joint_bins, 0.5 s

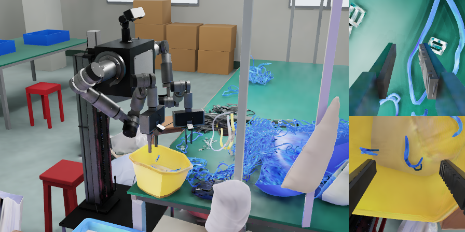R joints 126 -124 -78 -125 -65 141 -45, 241 -265 162, 0 0 -100, -6 -100 0, 55. L joints -101 -108 152 -103 0 123 -5, 293 98 44, 3 0 -100, -86 -51 -2, 21. Camera 847 -1682 869, -32 88 -34, 94 34 0

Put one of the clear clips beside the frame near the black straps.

128 128 128 128 128 128 128 152 80 150 128 162 66 96 216 58
